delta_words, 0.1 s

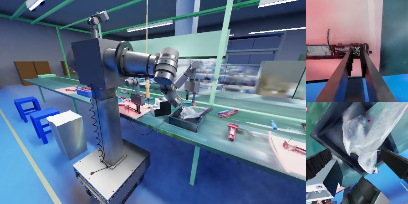R 331 334 965, -1 100 -7, 24 -7 -97, 96. L -154 487 1071, 0 100 0, 73 0 -69, 13. Camera 518, 0 34 94, 100 0 0

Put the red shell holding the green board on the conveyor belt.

L up 13 away 2 tipaway 0 open 11
